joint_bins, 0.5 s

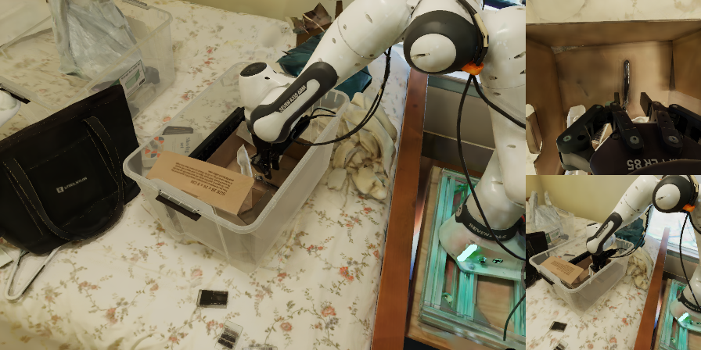R joints -2 35 -2 -113 3 137 6, 564 -38 83, -16 3 -99, 20 98 0, 37. Camera 282 707 994, 25 -60 -76, -93 -38 -1

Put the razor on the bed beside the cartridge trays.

128 128 128 128 128 128 128 109
